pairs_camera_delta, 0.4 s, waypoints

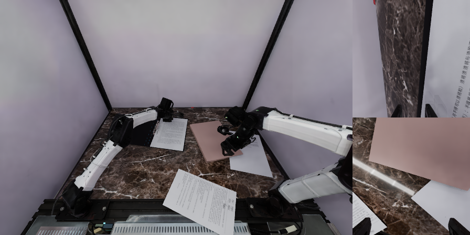R 271 160 645, -8 67 74, 86 -34 39, 85. L -38 -15 990, 28 5 96, -4 100 -4, 24. Camera 675, -1 -76 -65

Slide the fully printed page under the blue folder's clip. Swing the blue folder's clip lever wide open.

R: grip=-1 | L: position x=-11 y=-20 z=-29 rotation rx=-8.6 ry=-0.8 rz=-20.9 grip=+10
